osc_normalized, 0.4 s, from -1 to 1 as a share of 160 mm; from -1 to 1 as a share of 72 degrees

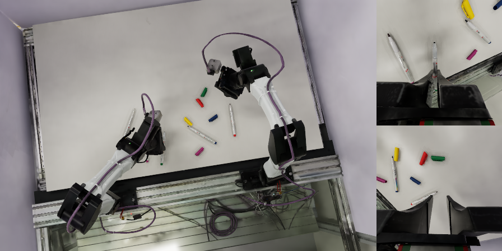R 348 -203 104, 16 45 -88, 86 -49 -9, 31. L 179 79 53, 21 -40 -89, -20 -91 36, 9. Camera 15 5 1390, 17 -3 -99, -16 -99 0

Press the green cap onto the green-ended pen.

[0.131, 0.243, -0.194, -0.204, -0.041, 0.565, 0.30, -0.133, 0.016, 0.023, -0.213, 0.037, 0.060, 1.00]
